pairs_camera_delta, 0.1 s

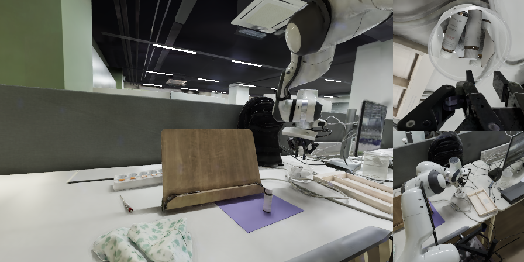R 551 134 828, 13 93 34, -62 -19 76, 31. Camera 305, 5 -99 -10

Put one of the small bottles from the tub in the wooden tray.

position x=+1 y=-2 z=-2 rotation rx=+0.6 ry=+1.7 rz=-0.4 grip=-1
